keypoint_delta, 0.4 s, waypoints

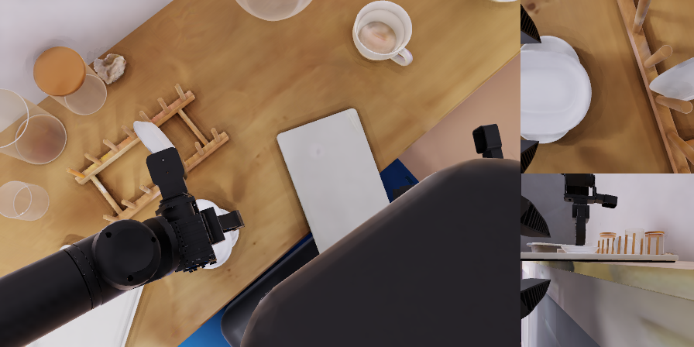R 262 882 94, -100 0 -4, 0 100 0, 44. L -98 853 20, 1 100 1, 94 -1 35, 94. Camera 887, 0 99 15, 100 0 0

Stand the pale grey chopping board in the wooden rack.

R500500500500504500500495500 L518470500469507496496493507
